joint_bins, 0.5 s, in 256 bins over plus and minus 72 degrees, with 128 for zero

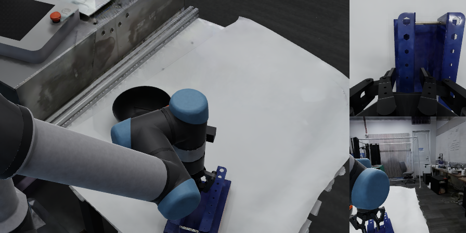R joints -202 -87 132 -135 -90 -48, 421 -22 81, 0 0 -100, 45 -90 0, 41. Camera -60 -436 999, 50 47 -72, 68 -73 0

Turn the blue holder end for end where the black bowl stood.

128 128 128 128 128 128 0
